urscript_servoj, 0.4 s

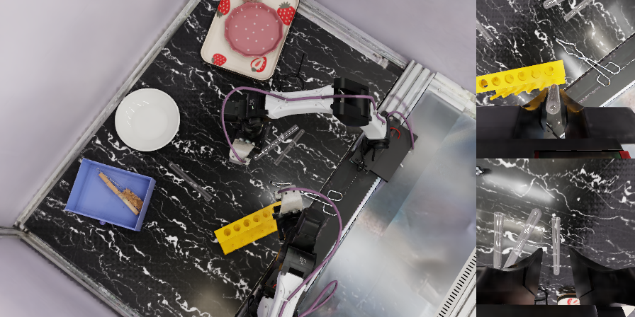R joints 31 118 90 -58 -20 -74, 328 -77 54, -11 32 -94, 96 28 -2, 45. L joints -77 60 50 -47 -22 -29, 106 80 162, 49 -41 -77, -64 -76 -1, 19. Camera 162 221 1494, 11 -15 -98, -82 -58 0
servoj([0.5421, 2.0666, 1.5739, -1.0060, -0.3405, -1.2924]) # right
rq_move(121) # right
servoj([-1.3383, 1.0471, 0.8773, -0.8182, -0.3870, -0.5104]) # left
rq_move(199) # left

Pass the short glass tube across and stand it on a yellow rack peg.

servoj([0.5456, 2.0928, 1.5215, -0.9162, -0.3273, -1.2809]) # right
rq_move(119) # right
servoj([-1.3346, 1.0407, 0.8616, -0.8068, -0.3882, -0.4998]) # left
rq_move(233) # left
